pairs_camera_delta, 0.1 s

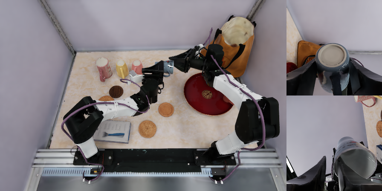R 134 -169 733, -85 -36 38, 3 70 71, 22. L 82 -142 761, 7 -87 49, -3 -49 -87, 57. Camera 855, -4 -49 -87

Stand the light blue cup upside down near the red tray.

R: position x=+0 y=+0 z=+0 rotation rx=+0.6 ry=+0.0 rz=+0.2 grip=+1 | L: position x=-1 y=-2 z=-4 rotation rx=+0.3 ry=+0.1 rz=-0.1 grip=-40
